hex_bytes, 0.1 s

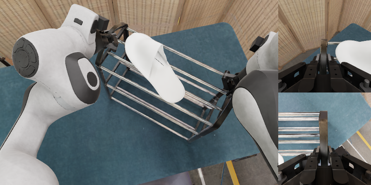R 270 566 182, 0 100 -1, 87 0 -49, 15. L -93 569 379, 34 71 62, 87 1 -49, 14. Camera 992, 0 95 32, 100 0 0

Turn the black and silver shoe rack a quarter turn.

7528098038048018C9FEF86881186B77A7FF882FFF
